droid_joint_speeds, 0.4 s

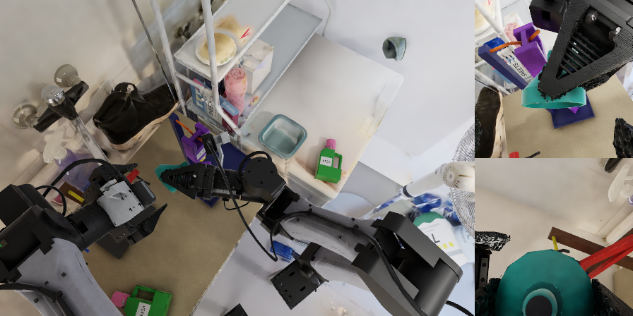R joints 12 70 19 55 -35 71, 315 19 404, 68 73 3, 28 -22 -94, 61. L joints 12 89 84 -79 59 106, 306 69 442, 23 -82 -52, -94 -4 -34, 92. Camera 71 30 987, 32 -23 -92, -58 -81 0

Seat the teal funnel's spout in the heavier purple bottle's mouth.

[0.00, 0.00, 0.00, 0.02, 0.00, 0.00, 0.78, 0.00, -0.01, -0.01, 0.00, 0.00, 0.00, 0.02]
